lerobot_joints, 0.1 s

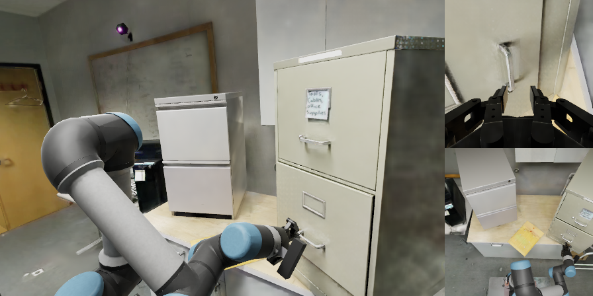R joints -258 -83 130 -167 -36 50, 424 -401 241, 86 -12 -50, -45 32 -84, 32. Camera -190 -596 690, 80 55 -23, 55 -83 -8
{"j1.pos": -258.4, "j2.pos": -83.1, "j3.pos": 129.8, "j4.pos": -166.7, "j5.pos": -35.5, "j6.pos": 50.3, "grip.pos": 37}

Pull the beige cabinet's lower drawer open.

{"j1.pos": -257.3, "j2.pos": -80.9, "j3.pos": 125.9, "j4.pos": -162.9, "j5.pos": -36.1, "j6.pos": 48.3, "grip.pos": 37}
